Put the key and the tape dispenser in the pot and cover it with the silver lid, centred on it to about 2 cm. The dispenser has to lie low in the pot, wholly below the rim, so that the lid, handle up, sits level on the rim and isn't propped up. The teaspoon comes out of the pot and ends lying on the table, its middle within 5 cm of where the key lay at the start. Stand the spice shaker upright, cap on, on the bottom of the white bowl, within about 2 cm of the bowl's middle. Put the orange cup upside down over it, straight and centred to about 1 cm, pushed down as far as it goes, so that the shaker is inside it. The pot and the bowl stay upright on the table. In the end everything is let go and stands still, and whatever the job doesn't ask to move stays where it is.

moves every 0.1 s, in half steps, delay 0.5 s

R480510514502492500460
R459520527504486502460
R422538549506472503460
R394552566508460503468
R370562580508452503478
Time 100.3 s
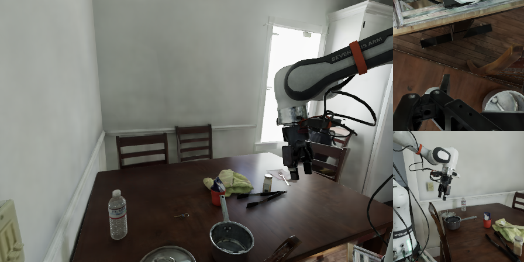C512 R585566386515595472421495439088e645471313

R359568591506448503488
R356570596506446503500
R356572600506444503500
R355572602506444505500
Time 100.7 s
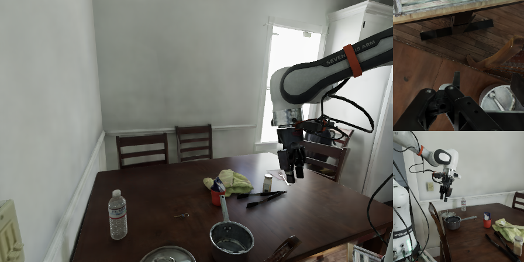C512 R580569390515596476426495433060e642469317

R355572602506444505500
R353572602505444507500
R353574602505444507500
R351574602505444507500
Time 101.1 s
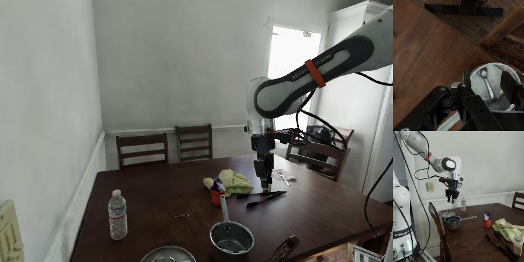C512 R561579400515598485444496417043e628465332

R351576602505444509500
R350576602505444509500
R350576600503444508500
R348578599501446510500
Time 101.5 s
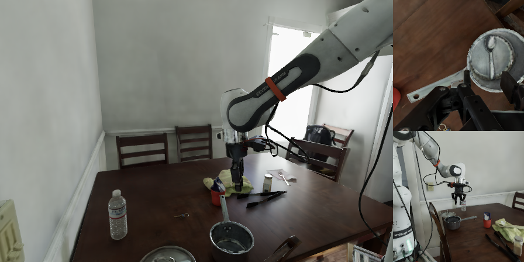C512 R541589412514599492469497405043e610467346

R346578601501446510500
R350578602499448512500
R352578600499448512500
R375582586499458510500
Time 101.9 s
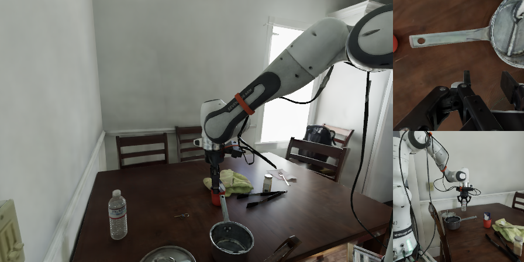C512 R521599424510600498496498400043e594475358

R397584573497466508500
R432580551497480506500
R458570535498488504500
R478546520498494502500
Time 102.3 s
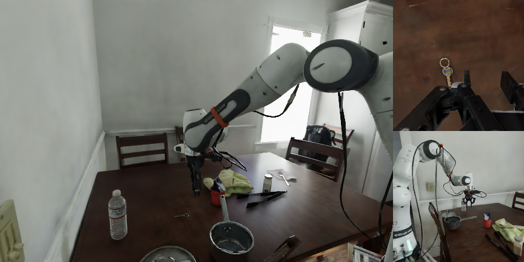C512 R501609436505600501522500403043e580487369

R489522511
R491506507
R491498507
R493498507
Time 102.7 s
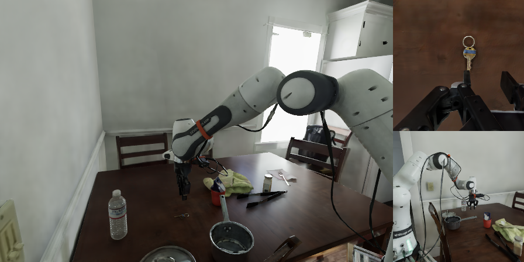C512 R488620444501600500537500407043e572500377

R495500507
R495500507
R495500507
R495502506
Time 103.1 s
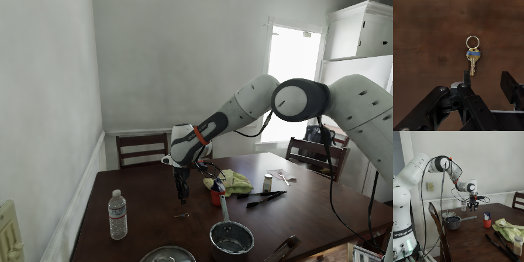C512 R487625445501600500538499407043e570504379

R498504504
R498506502
R498506502
R498504502
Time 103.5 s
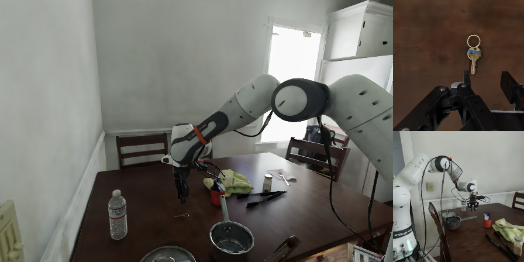C512 R487624445501600500538499408043e570504379

hold
hold
hold
hold
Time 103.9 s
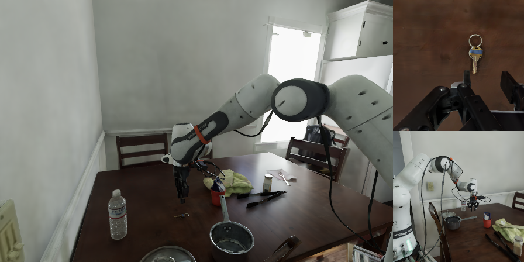C512 R487624445500600499539499408043e570505380

hold
hold
R504520504
R505542509500498500500
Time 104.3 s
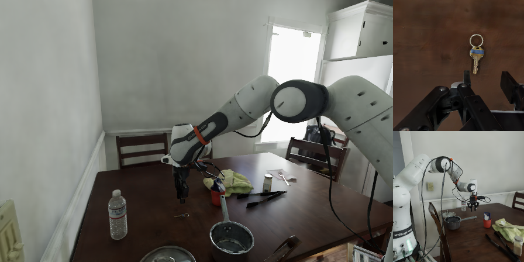C512 R486625446500600500539499408043e570506380

R509580511
R513610514
R511604511
R505584509
R499552506
R496528504
R496512504
R498508502
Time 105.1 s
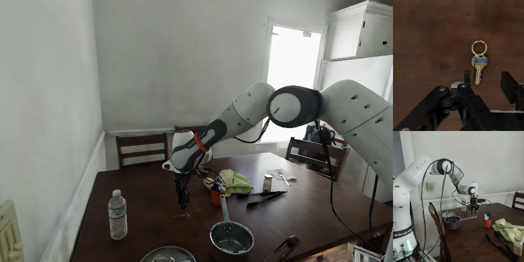C512 R488635447500600500539499408043e569510382

R500508500
R500510500
R500512500
R502512498
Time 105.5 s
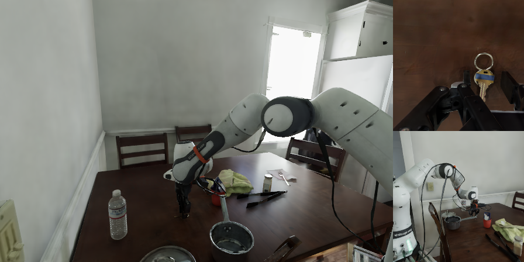C512 R489645447501600499539499408043e567516384

R500510500
R500506500
R500506500
R500506500
